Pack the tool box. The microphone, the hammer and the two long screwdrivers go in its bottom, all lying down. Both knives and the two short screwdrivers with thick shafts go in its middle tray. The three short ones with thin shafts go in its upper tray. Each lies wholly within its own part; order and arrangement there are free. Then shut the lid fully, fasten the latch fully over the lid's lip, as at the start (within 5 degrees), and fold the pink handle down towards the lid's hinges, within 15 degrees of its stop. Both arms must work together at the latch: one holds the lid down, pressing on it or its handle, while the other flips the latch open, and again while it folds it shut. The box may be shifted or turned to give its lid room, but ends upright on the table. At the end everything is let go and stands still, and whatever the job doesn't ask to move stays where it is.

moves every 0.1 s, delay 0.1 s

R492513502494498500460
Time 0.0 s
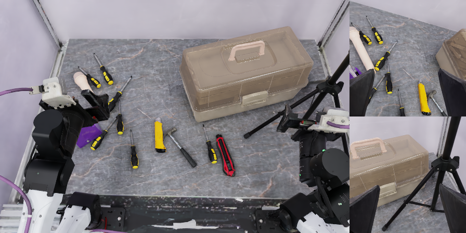C560 R580655348517488598598498483089 L439659366508514599594466497088

R484526504488495499460
R481532504486494499464
R477539504483493499491
R477540501482493501495
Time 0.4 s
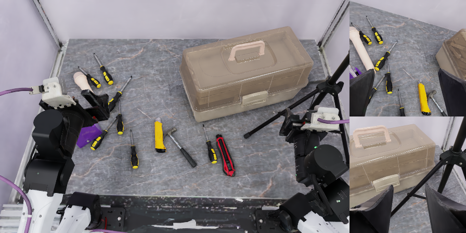C560 R576661350512497599599495488046 L439660366508514599594466497088

R479535500484494501500
R478537498483495501500
R477537497483495502500
R479531496486495502500
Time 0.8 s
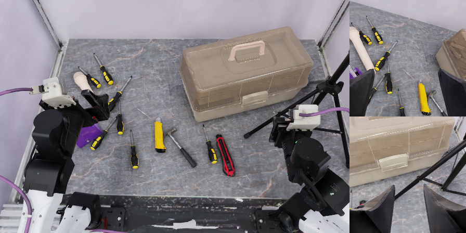C560 R569673350505515599600492496043 L439660366508514599594466497088

R479532495485496502500
R477532493484496503500
R478529493486496503500
R476531492484496503500
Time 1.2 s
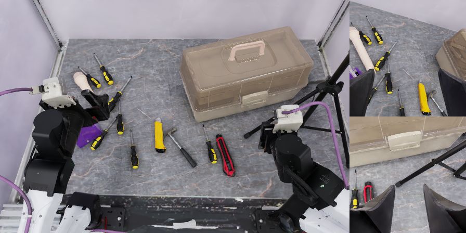C560 R563684349500531595600491503043 L439660366508514599594466497088

R475529490484495504500
R475525490486495504500
R473526488485495504500
R471526486485495504500
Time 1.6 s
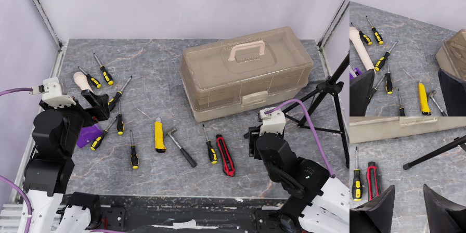C560 R557696347497547588599490509043 L439660366508514599594466497088

R472522487486496505500
R471523486485496504500
R471520486486497505500
R470518486486497505500
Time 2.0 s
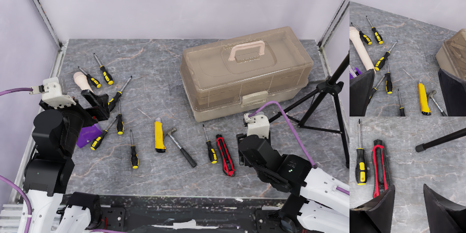C560 R550707343494562578598490515043 L439660366508514599594466497088

R476508490491498506500
R479504492493499506500
R481502493494499506500
R480503493494499505500
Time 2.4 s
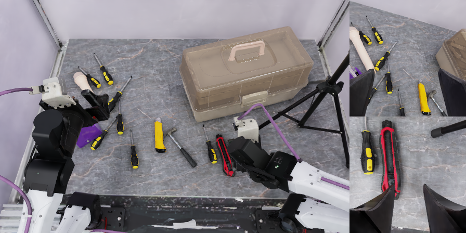C560 R545714340492571570598492519043 L439660366508514599594466497088

R482503493494499504500
R483500494496499504500
R484498496497499504500
R485497496497499504500
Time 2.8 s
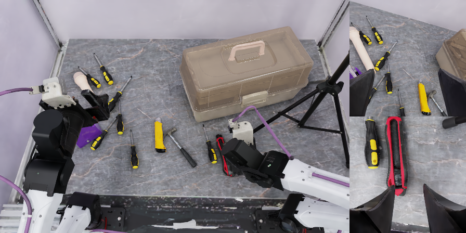C560 R543717338491575565598494520043 L439660366508514599594466497088

R485498497497500504500
R485497497497500504500
R486496498498500504500
R488493499499499504500
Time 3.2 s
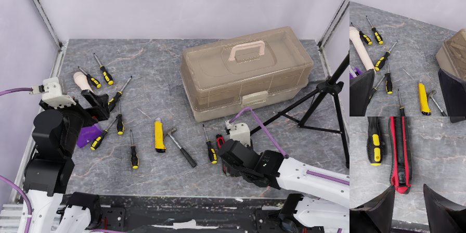C560 R541720336491578562598494520043 L439660366508514599594466497088

R489492501500500504500
R490491501501500504500
R490491502501500504500
R490490502501500504500
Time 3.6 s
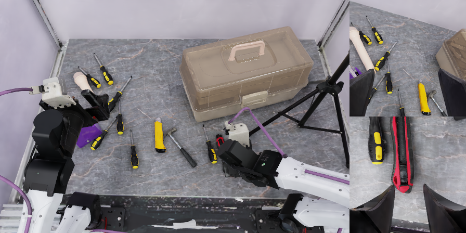C560 R540720336491579561598495521043 L439660366508514599594466497088

R492491502501500503500
R495495501
hold
R501501499
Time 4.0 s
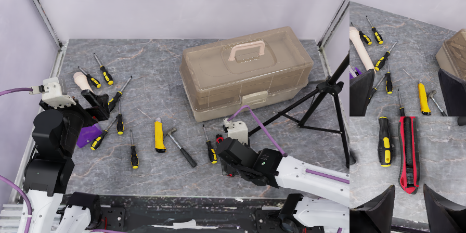C560 R538717337488577562598499521043 L439660366508514599594466497088

R501501499
R501501499
hold
hold
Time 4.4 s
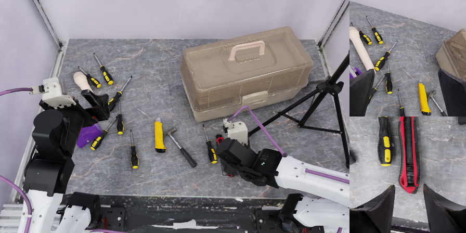C560 R538718336488578562598498521043 L439660366508514599594466497088

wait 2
R501511505
R501520510501499500500
R501521510
R502525510
R499521510
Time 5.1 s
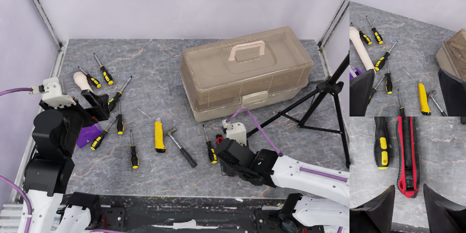C560 R538722338490578561598497520043 L439660366508514599594466497088

R497520510502498502500
R498515508
R499513507
R499511507
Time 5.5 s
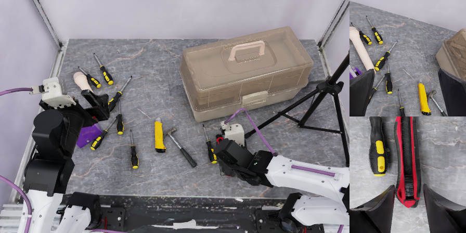C560 R538727339489578561598498521043 L439660366508514599594466497088

R500513506
R502514505
R502513504
R501513504
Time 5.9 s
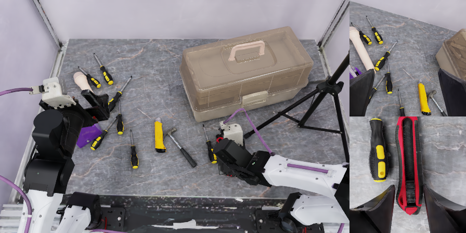C560 R537729341488578562598498521043 L439660366508514599594466497088

R501511504
R502509503
R502506502
R502504501
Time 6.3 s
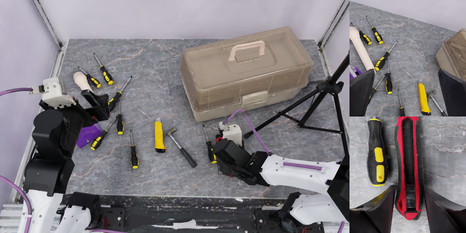C560 R537731342488578562598498521043 L439660366508514599594466497088

R503504501
R503504501
R503503501
R502502501
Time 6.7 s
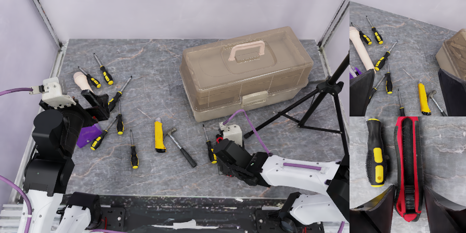C560 R537732342488577562598499521043 L439660366508514599594466497088

R502501500
R502501499
R502501498
R502501498
